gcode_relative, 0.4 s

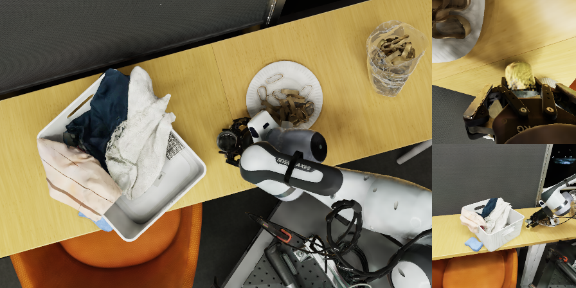R 590 -233 38, 56 31 -77, -48 88 1, 62. Camera 546 -154 1315, 5 -5 -100, -80 -60 -1

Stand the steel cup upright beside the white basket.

G91 G1 X-0.3 Y-0.4 Z-1.4 A0.0 B0.2 C0.2 S88.3
